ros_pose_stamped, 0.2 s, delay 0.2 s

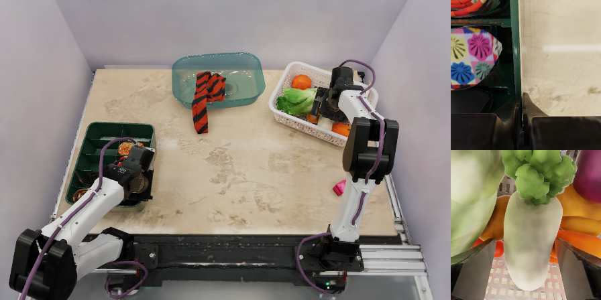R 486 -361 63, 45 -15 -88, -31 -95 1, 74. L 178 265 66, 34 7 -94, -5 -99 -9, 3. Camera -154 6 977, 48 0 -88, 1 -100 0
right_pose: {position: {x: 0.4864, y: -0.3606, z: 0.0628}, orientation: {x: 0.958, y: -0.149, z: 0.241, w: 0.043}}
right_gripper: {position: 0.0736}
left_pose: {position: {x: 0.1785, y: 0.2647, z: 0.0656}, orientation: {x: -0.983, y: 0.031, z: -0.174, w: 0.041}}
left_gripper: {position: 0.0025}

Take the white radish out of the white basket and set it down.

right_pose: {position: {x: 0.4862, y: -0.3605, z: 0.0626}, orientation: {x: 0.958, y: -0.149, z: 0.241, w: 0.043}}
right_gripper: {position: 0.0735}
left_pose: {position: {x: 0.1739, y: 0.2700, z: 0.0656}, orientation: {x: -0.984, y: 0.025, z: -0.168, w: 0.055}}
left_gripper: {position: 0.0000}
